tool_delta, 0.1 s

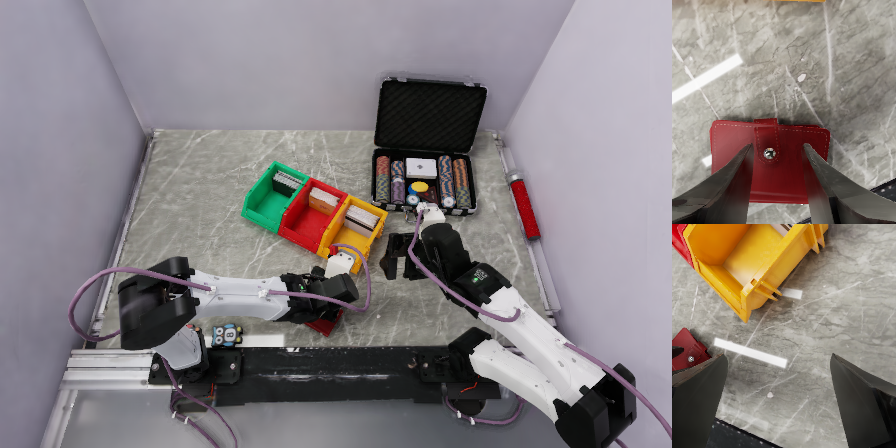R 169 814 393, -36 64 68, 93 26 25, 85. L -2 912 328, 24 81 54, 90 2 -44, 40. Camera 960, 2 86 51, 100 -2 0

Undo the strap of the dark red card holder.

R500500500 L488492504499501500499
